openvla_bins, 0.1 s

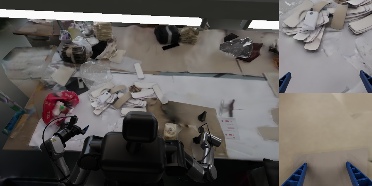R 506 428 1346, 0 35 94, 100 4 -2, 60. L -437 232 1170, 34 -30 89, 91 37 -22, 101. Camera 1362, 1 -56 -83

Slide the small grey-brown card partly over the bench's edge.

127 128 123 127 128 128 151 128 128 128 128 128 128 255
